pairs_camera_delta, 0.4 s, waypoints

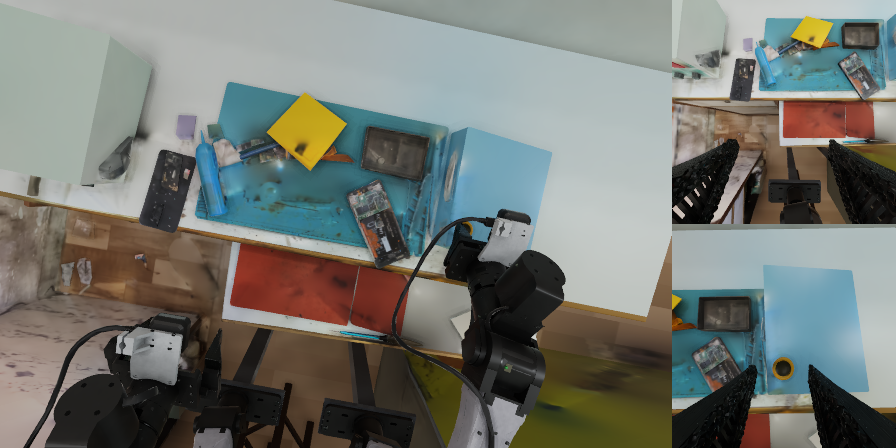R 233 15 670, 10 -63 77, 98 21 4, 56. L -213 152 565, 8 -54 84, 98 19 3, 94. Camera 806, 1 12 -99

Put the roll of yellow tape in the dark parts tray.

R: position x=+1 y=-8 z=+3 rotation rx=+0.5 ry=+0.4 rz=+0.5 grip=-1
